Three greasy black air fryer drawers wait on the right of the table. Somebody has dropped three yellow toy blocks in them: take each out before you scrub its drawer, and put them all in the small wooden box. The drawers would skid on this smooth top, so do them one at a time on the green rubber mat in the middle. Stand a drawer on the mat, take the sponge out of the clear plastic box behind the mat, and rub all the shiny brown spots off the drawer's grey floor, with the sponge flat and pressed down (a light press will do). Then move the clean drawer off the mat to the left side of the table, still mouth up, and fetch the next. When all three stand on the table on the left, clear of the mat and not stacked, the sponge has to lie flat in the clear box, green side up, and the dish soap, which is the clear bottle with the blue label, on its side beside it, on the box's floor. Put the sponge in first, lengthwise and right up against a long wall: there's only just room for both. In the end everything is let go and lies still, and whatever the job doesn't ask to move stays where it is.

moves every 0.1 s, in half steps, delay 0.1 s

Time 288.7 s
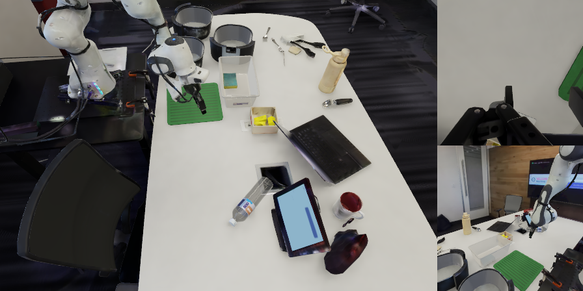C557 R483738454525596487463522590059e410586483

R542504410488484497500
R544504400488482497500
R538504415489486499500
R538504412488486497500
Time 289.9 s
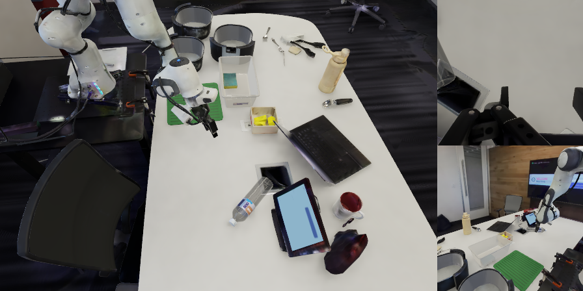C557 R495738420531592477452536580066e415595468

R542506414489484499500
R547504403486482498500
R539504417489484499500
R538506412487486500505
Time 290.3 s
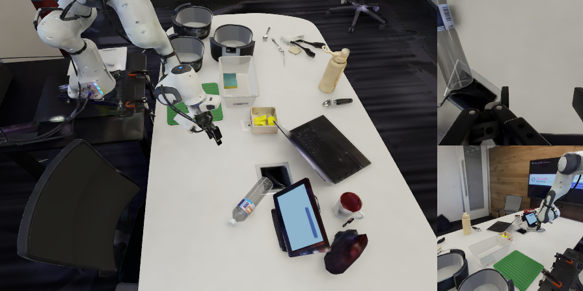C557 R499738409534590474449541575066e416599463

R542506410487484500505
R544506400486484498500
R539506417487486500500
R537508411488486501500
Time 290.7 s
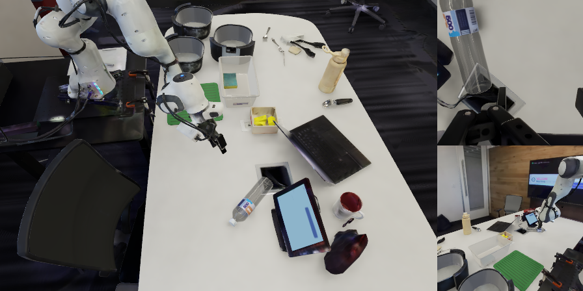C557 R503738398536588471446546571071e417603458

R540508408488486501500
R544506400486484501500
R534506413488486501500
R536516412487488503500
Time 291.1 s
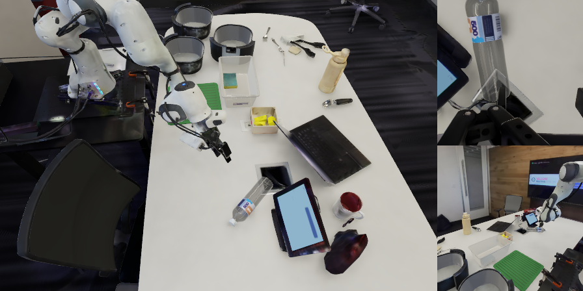C557 R507738387539586468444550566071e417608452

R540524411488488504500
R545530402488486504500
R540528418490488503500
R539542419491490502505
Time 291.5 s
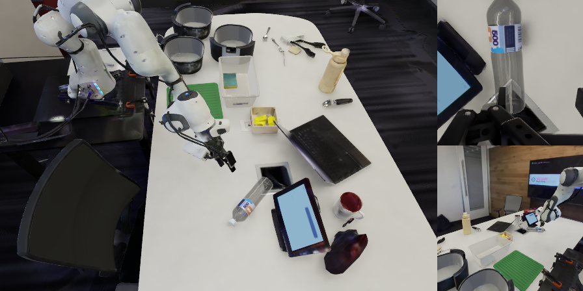C557 R512740377541585466441553561071e417615446

R541556423491492502505
R547568423491492505500
R541558435492492503500
R539564442494492502500
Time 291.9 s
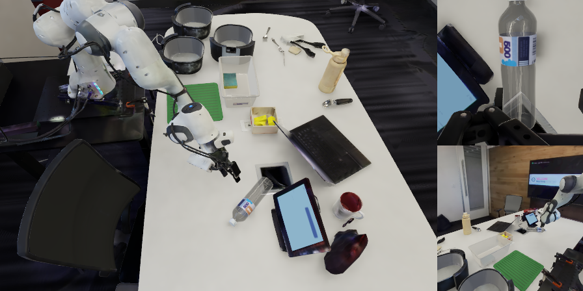C557 R516746369542584464440555558076e418626442

R537564449494494502500
R533562452494496502500
R530558454495496504500
R527550459495496504500
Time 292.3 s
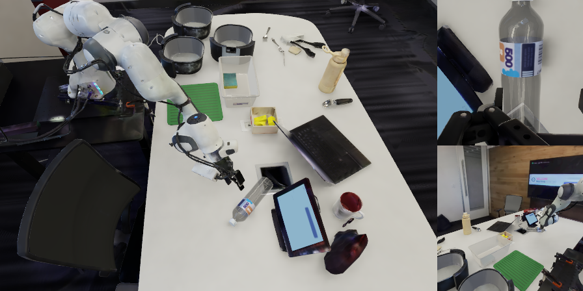C557 R520756364542583464439555557076e419639439

R523540462497496502500
R519532465
R516526468
R512524470
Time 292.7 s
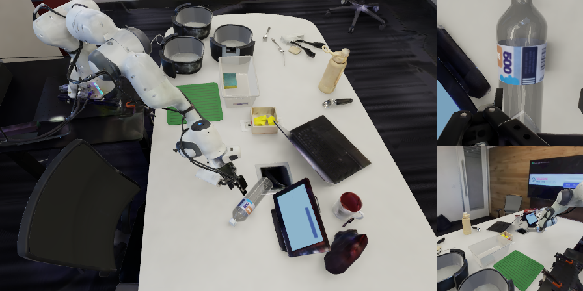C557 R522761362542583464439555557076e420646438

R511522471
R509522473
R508520474
R506516478
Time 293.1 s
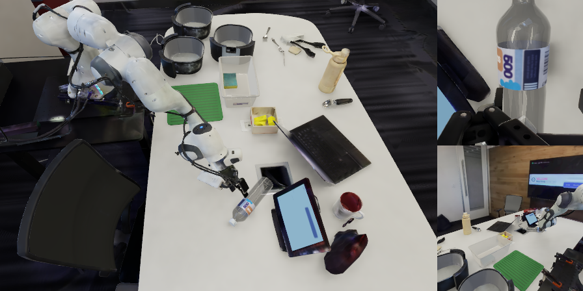C557 R524764361542583464439556557076e419651438

R504510479
R501506482
R499504483
R499502483
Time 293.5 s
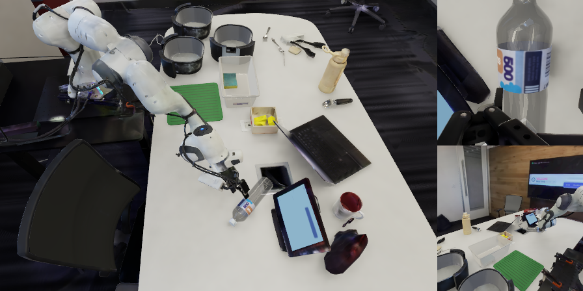C557 R525765360543583464439556556076e419654438

R498502484
R499502486
R498502491
R499504496
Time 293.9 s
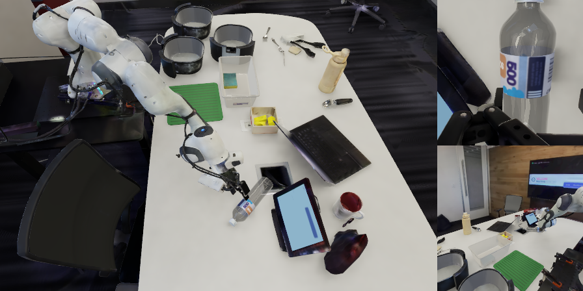C557 R524765358542583463438555555076e419655437

hold
hold
hold
hold
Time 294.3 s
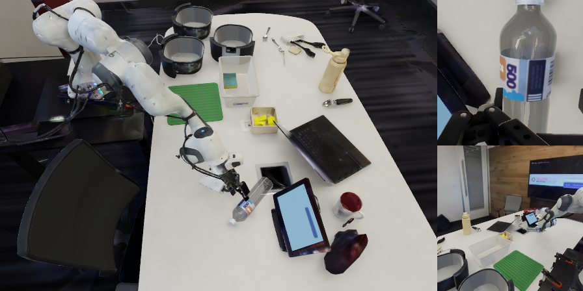C557 R524765358542583464438555555076e418656437

hold
R506508495
R513516490500498500500
R519526485
R521532481
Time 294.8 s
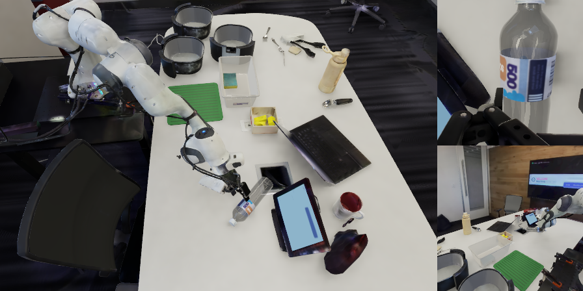C557 R525766358541584464437554555076e418660438

R517534482
R511532484498498497500
R507528490
R504526492
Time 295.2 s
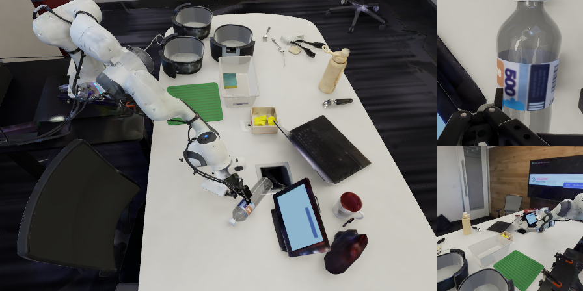C557 R527771356541584465436554555076e417667439

R505516494
R503510498
R500510500
R498508501
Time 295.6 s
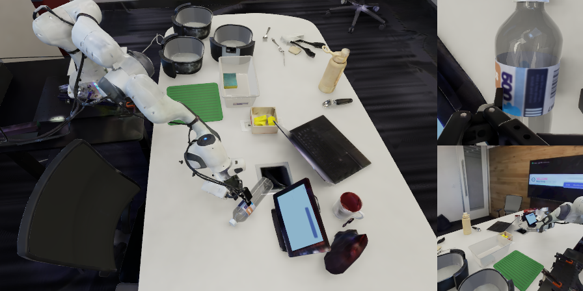C557 R527772355543583464437556554076e416673440

R495508506
R491506512
R483506518502500503500
R477504523
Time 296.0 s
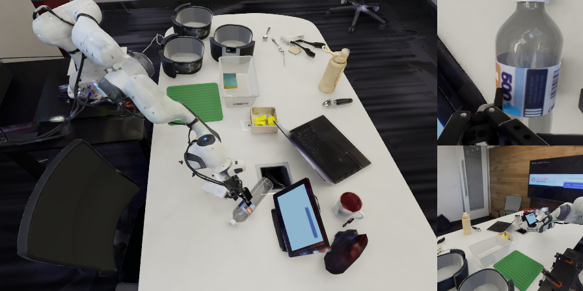C557 R527772355543583464437556554076e416672440

R468504530
R458504535505500506500
R451504538506502508500
R443506541506502511500
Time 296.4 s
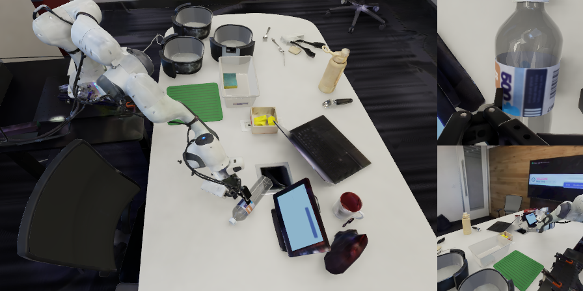C557 R527772357544583465437556553076e417669439

R437506543506504511500
R434510546506504511500
R434512549506504511500
R432514550506504511500
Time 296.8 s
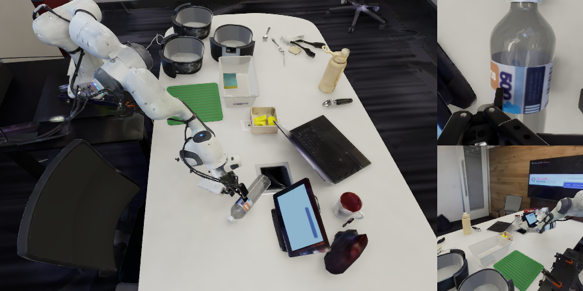C557 R523772360543584466436555554076e418661437

R433516547507504510500
R434518546507502510500
R437518543507502510500
R441520541505504509500e508448507
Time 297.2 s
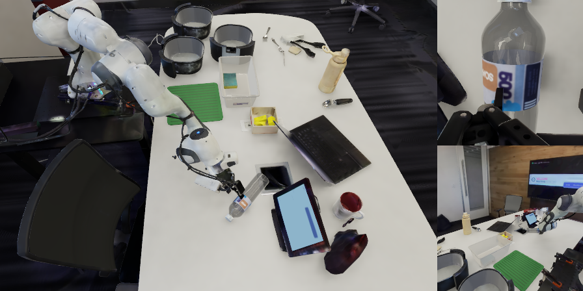C557 R519772363542585467435553554076e418655437

R447518533505504509500e508456507
R454516528503504508500
R457502526504504505500
R460484523502504503500
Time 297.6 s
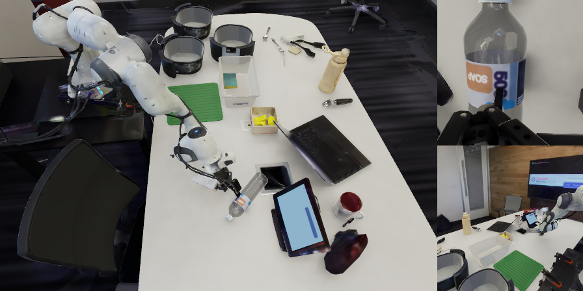C557 R516775366539586468433551555076e419652437

R473460518
R487440513
R505440506
R515448503501506502500
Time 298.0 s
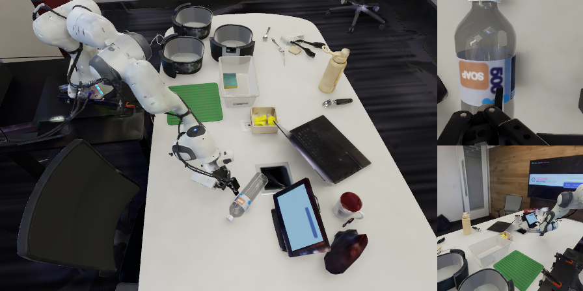C557 R515773368539586469433550554076e419649437

R517462502501506502500
R517474502501506502500
R517480499503506500506
R515484496503506500506
